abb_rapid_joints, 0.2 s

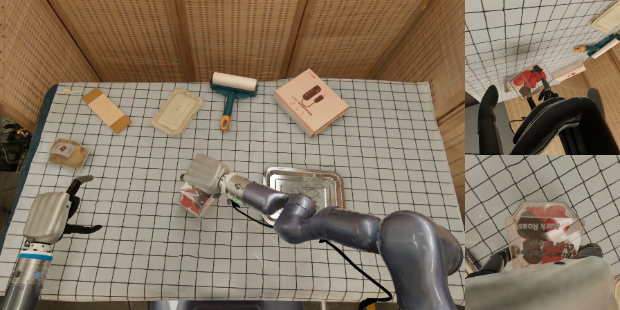R joints 82 -87 10 -75 -67 21 -16, 423 72 117, -15 13 -98, 51 86 3, 68, tips -2 86 131, -8 142 144, -23 81 103, -33 82 79, -50 83 72. L joints -12 -69 -7 -105 76 78 13, 357 331 182, 41 -69 -60, 91 23 35, 103, tips 23 64 141, 30 156 143, 35 78 87, 45 82 71, 57 84 57. Camera 223 -8 857, 37 0 -93, 3 -100 1
T_ROB_R: MoveAbsJ [81.9,-87.4,9.6,-74.9,-66.5,21.3,-16.3], vmax, fine, tool0;
T_ROB_R: g_MoveTo 68.3;
T_ROB_R: Set_thumb [-1.9,85.8,130.7];
T_ROB_R: Set_index [-7.9,142.2,144.1];
T_ROB_R: Set_middle [-23.2,80.8,103.2];
T_ROB_R: Set_ring [-33.1,82.4,79.0];
T_ROB_R: Set_little [-50.0,83.3,71.7];
T_ROB_L: MoveAbsJ [-11.9,-68.7,-6.8,-105.0,75.9,78.2,13.1], vmax, fine, tool0;
T_ROB_L: g_MoveTo 103.0;
T_ROB_L: Set_thumb [23.2,64.0,141.0];
T_ROB_L: Set_index [29.9,155.6,142.6];
T_ROB_L: Set_middle [35.1,78.0,87.1];
T_ROB_L: Set_ring [44.6,82.4,70.7];
T_ROB_L: Set_little [56.8,84.4,57.0];

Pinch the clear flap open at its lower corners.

T_ROB_R: MoveAbsJ [82.8,-85.7,6.6,-79.6,-52.5,26.2,-24.4], vmax, fine, tool0;
T_ROB_R: g_MoveTo 22.3;
T_ROB_R: Set_thumb [-1.9,85.4,131.0];
T_ROB_L: MoveAbsJ [-15.0,-70.0,-7.9,-107.0,72.7,75.4,13.6], vmax, fine, tool0;
T_ROB_L: g_MoveTo 98.0;
T_ROB_L: Set_thumb [23.1,64.9,140.6];
T_ROB_L: Set_index [30.4,154.4,142.8];
